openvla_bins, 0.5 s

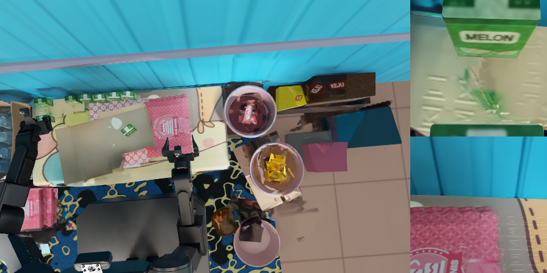R -103 10 1210, -8 -90 42, 100 -10 -2, 99. L -745 -79 1338, -11 -54 84, 98 -18 2, 65. Camera 1377, -1 -9 -100

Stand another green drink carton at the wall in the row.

128 128 128 128 128 128 252 127 129 128 128 128 128 134
